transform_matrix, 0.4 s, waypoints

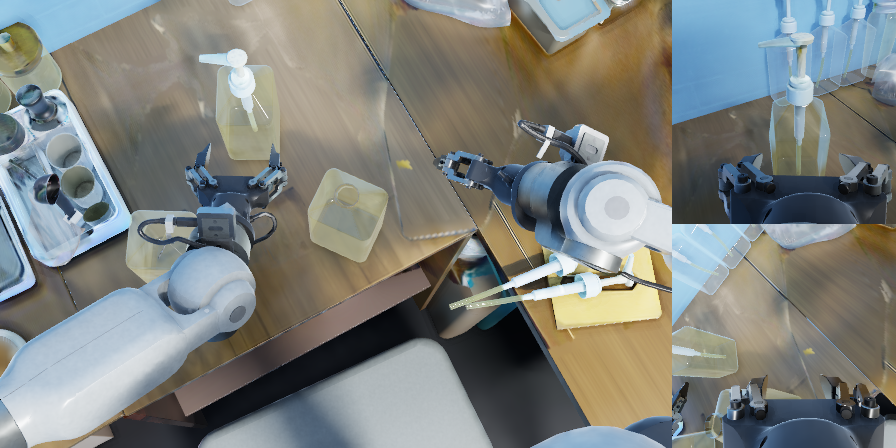R 405 -285 211, 55 16 -82, -51 -71 -48, 61. L 574 -40 160, 76 -36 -53, -43 -90 0, 88. Camera 149 9 1216, 25 -11 -96, -42 -91 0
right matrix: 0.661 -0.511 0.550 0.405 -0.683 -0.713 0.159 -0.285 0.311 -0.481 -0.820 0.211; gripper: 0.061
left matrix: 0.484 -0.428 0.763 0.574 -0.228 -0.904 -0.363 -0.040 0.845 0.002 -0.535 0.160; gripper: 0.088

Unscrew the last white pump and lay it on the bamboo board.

right matrix: 0.712 -0.157 0.685 0.508 -0.311 -0.945 0.107 -0.191 0.630 -0.289 -0.721 0.230; gripper: 0.062
left matrix: 0.485 -0.421 0.767 0.573 -0.224 -0.907 -0.356 -0.040 0.845 0.001 -0.535 0.160; gripper: 0.089
